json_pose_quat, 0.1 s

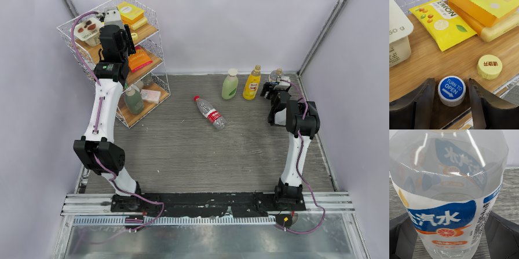R 594 -367 72, 99 -10 0, -10 -99 0, 73. L 509 324 431, 96 23 -14, 23 -97 0, 41. Camera -180 43 959, 50 1 -87, 0 -100 -1
{"right": {"position": [0.594, -0.367, 0.072], "rotation": [0.036, 0.706, -0.036, 0.707], "gripper": 0.073}, "left": {"position": [0.509, 0.324, 0.431], "rotation": [0.076, -0.751, -0.088, -0.650], "gripper": 0.041}}

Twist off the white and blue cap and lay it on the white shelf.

{"right": {"position": [0.567, -0.364, 0.070], "rotation": [0.034, 0.740, -0.039, 0.671], "gripper": 0.087}, "left": {"position": [0.459, 0.308, 0.444], "rotation": [0.064, -0.756, -0.070, -0.648]}}
